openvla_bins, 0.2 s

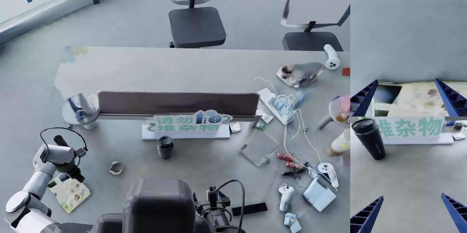R 139 343 1154, -15 -44 88, 99 -10 11, 103. L -512 299 1297, -3 49 87, 83 50 -26, 102. Camera 1301, 2 -49 -87

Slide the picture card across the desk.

128 128 128 128 128 128 255 117 134 124 129 117 109 254
